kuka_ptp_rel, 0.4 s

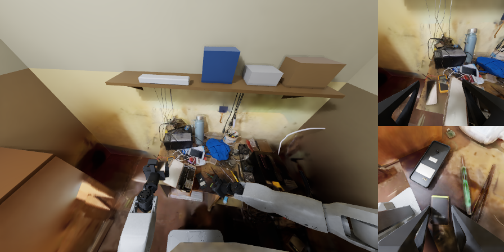R joints -31 -52 87 95 -50 -18 -2, 403 -137 14, 31 47 -82, 79 -61 -5, 45. L joints -30 4 2 -127 4 27 0, 454 235 290, 94 -2 -34, -2 -100 0, 89. Torso joints -152. Base. Camera 156 58 895, 72 0 -70, 0 -100 0

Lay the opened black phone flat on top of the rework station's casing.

R: PTP_REL {A1 0.41, A2 -0.89, A3 -3.24, A4 5.86, A5 -5.20, A6 -3.13, A7 -8.53}
R: GRIP(57.3)
